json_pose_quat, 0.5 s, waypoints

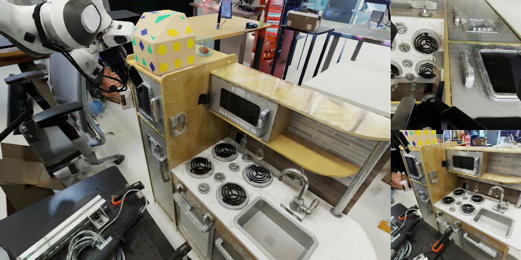R 455 319 435, 34 11 -93, -15 99 6, 89. Camera 228 -339 761, 47 64 -61, 80 -59 0
{"arm": {"position": [0.455, 0.319, 0.435], "rotation": [0.178, -0.068, 0.981, 0.044], "gripper": 0.089}}

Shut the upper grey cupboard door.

{"arm": {"position": [0.448, 0.317, 0.437], "rotation": [0.173, -0.072, 0.981, 0.045]}}
